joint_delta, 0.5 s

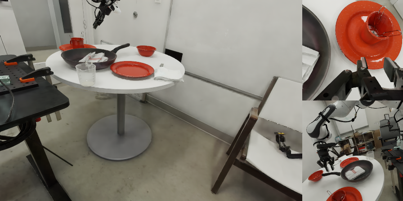R joints 16 51 -9 -72 40 103 23, 652 251 191, -31 49 -81, 53 80 28, 34. Camera 15 -763 336, 69 50 -52, 64 -76 11

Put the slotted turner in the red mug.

R477466481426474581338500
